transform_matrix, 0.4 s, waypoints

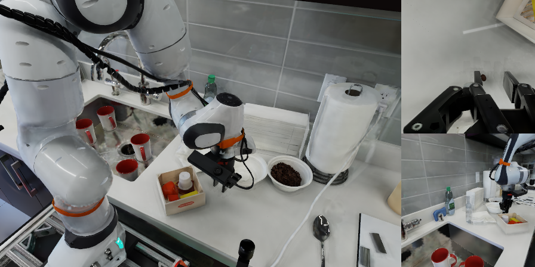R 342 -207 35, -1 2 -100, 18 98 1, 33. Camera -196 -444 733, 67 39 -63, 50 -86 0
matrix: -0.983 0.185 -0.009 0.342 0.184 0.983 0.017 -0.207 0.012 0.015 -1.000 0.035; gripper: 0.033

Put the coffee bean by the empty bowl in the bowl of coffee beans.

matrix: -0.983 0.182 0.001 0.349 0.182 0.983 0.001 -0.215 -0.001 0.001 -1.000 0.016
